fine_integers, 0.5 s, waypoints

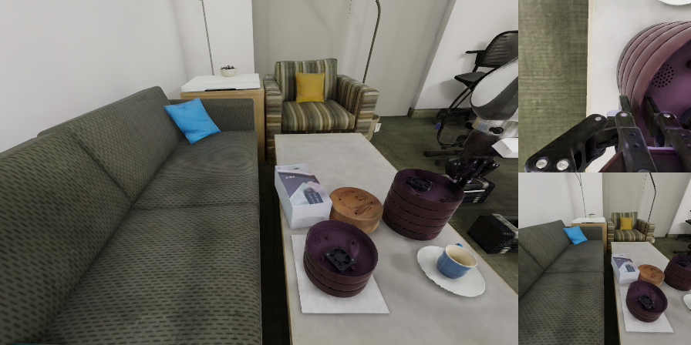R 646 -174 156, -1 7 -100, 17 98 7, 18. Camera 264 472 547, 82 -13 -55, -17 -98 -3
64596,-17424,15619,-2665,-31149,-1114,1822

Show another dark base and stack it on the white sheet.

65064,-17308,15487,-2703,-31319,-1087,1849
